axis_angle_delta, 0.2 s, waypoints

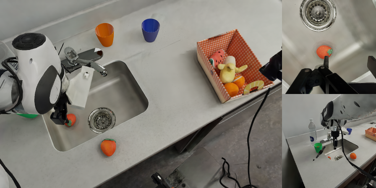R 573 17 56, -6 8 -100, -71 69 10, 70. Camera 197 -2 769, 34 -28 -90, -63 -78 0

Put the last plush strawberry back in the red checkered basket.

position: 3.4 0.5 -3.2; rotation: -0.72 -0.66 -0.22 2.5; gripper: 7.0
